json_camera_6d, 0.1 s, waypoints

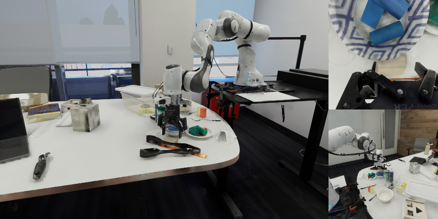R 38 134 1049, -1 97 25, 87 13 -47, 88. Camera 476, 0 -95 -31
{"arm": {"position": [0.038, 0.134, 1.049], "rotation": [0.490, -0.218, 0.844, 0.872, 0.129, -0.473], "gripper": 0.088}}

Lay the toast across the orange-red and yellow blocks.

{"arm": {"position": [0.028, 0.150, 1.047], "rotation": [0.484, -0.190, 0.854, 0.874, 0.144, -0.463], "gripper": 0.088}}
